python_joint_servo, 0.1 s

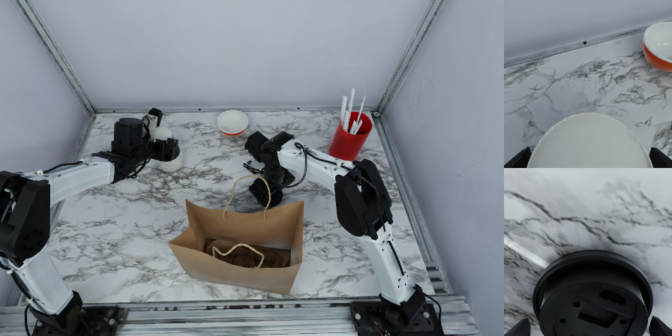R joints 39 136 112 -66 0 0, 356 -108 26, 1 1 -100, 63 -78 0, 88. L joints -18 109 68 7 0 0, 506 235 123, 80 -25 -55, -31 -95 -2, 87. Camera -85 -34 827, 56 -2 -83, -2 -100 1
right.servo_j([0.686, 2.367, 1.963, -1.160, -0.004, 0.004])
right.gripper.move(0.088)
left.servo_j([-0.313, 1.911, 1.189, 0.128, -0.001, 0.008])
left.gripper.move(0.087)

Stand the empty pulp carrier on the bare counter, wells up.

left.servo_j([-0.314, 1.903, 1.188, 0.130, -0.003, 0.010])
left.gripper.move(0.088)
